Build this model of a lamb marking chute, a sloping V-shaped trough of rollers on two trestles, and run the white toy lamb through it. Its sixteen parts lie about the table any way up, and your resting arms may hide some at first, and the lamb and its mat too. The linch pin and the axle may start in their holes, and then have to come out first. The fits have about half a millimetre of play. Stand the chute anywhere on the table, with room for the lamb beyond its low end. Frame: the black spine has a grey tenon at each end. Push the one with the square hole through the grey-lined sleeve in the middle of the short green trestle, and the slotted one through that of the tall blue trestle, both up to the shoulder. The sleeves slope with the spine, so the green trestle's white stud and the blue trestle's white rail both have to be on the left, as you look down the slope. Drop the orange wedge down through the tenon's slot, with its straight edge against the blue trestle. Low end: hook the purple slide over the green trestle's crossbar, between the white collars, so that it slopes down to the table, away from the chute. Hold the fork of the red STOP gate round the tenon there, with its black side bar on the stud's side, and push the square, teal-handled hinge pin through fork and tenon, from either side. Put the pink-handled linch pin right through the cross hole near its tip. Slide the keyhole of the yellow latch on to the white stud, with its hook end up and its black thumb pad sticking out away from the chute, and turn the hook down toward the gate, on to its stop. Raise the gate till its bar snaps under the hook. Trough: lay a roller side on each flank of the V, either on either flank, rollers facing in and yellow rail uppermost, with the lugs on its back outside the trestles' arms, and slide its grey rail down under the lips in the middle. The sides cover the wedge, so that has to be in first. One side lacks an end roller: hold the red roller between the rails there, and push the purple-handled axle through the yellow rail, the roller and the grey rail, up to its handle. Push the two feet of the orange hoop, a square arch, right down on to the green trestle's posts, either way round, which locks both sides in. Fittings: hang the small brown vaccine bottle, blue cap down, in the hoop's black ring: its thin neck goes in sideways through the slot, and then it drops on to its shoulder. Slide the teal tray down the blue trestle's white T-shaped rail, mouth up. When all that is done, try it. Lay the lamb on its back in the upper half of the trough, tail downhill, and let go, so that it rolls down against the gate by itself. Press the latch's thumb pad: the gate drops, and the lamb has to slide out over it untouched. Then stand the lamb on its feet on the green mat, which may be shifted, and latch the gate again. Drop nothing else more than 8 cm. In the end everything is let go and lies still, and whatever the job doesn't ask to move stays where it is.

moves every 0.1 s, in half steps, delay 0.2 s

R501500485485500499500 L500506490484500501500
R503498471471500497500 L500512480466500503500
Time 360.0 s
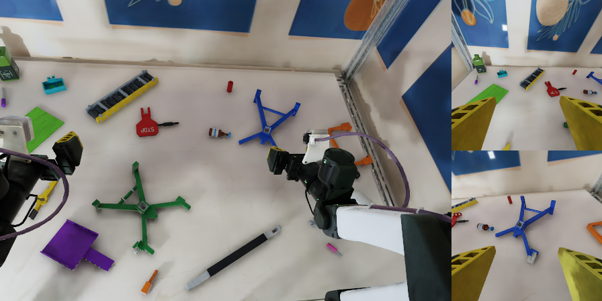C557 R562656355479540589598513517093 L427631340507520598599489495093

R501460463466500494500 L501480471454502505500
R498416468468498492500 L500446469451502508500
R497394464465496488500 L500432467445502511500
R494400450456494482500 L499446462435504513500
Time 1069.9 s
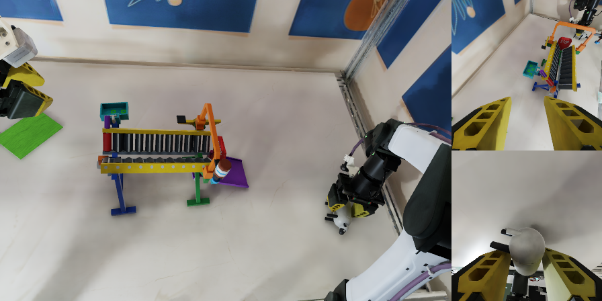C557 R595670317486595473597508478042 L435606344563567539553500415046

R497494505
hold
hold
hold
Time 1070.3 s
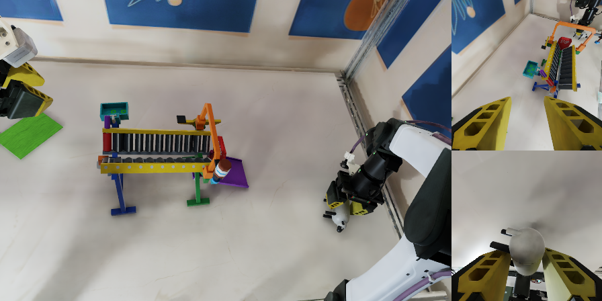C557 R594669318485596477597510478042 L435606344563567539553500415046

hold
R502506502
R503510504502500498500
R502512502
R502514498
R502510498
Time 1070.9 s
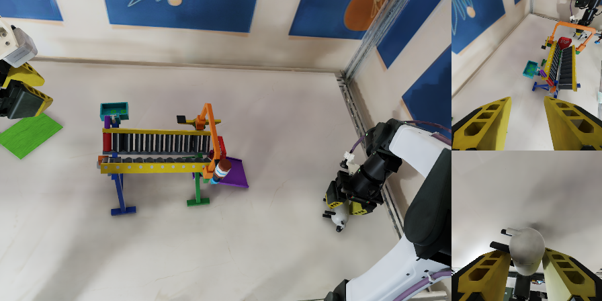C557 R594670318485596478597510478042 L435606344563567539553500415046

R502506500
R502504502
hold
hold
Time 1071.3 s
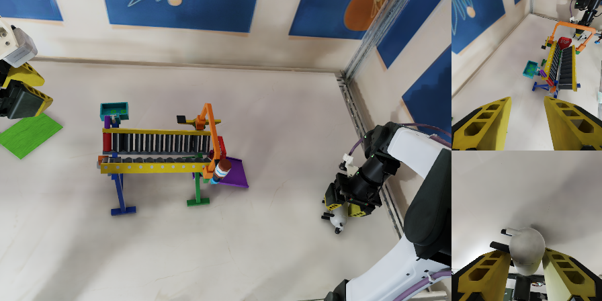C557 R594671318485596478597510478042 L435606344563567539553500415046

hold
R502500500498500498521
R502500500498500498521
R502500500498500498512
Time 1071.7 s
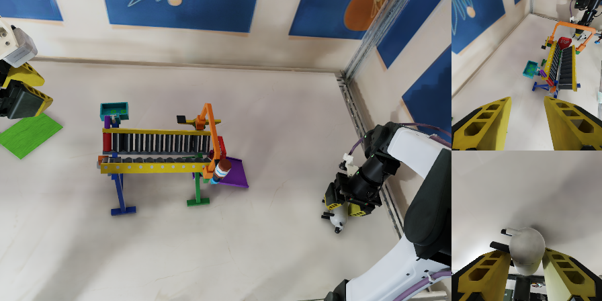C557 R594671318485596478597510477049 L435606344563567539553500415046

hold
hold
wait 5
R504476491494498501514
R505454483488496502514
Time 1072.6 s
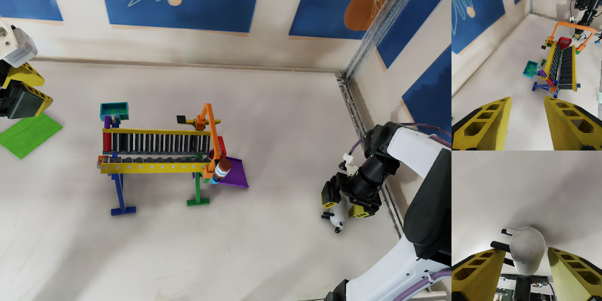C557 R594671318485596478597510477062 L435606344563567539553500415046

R506434487488480500508
R502424487489466496500
R496434491491452494500
R492444491490444492500
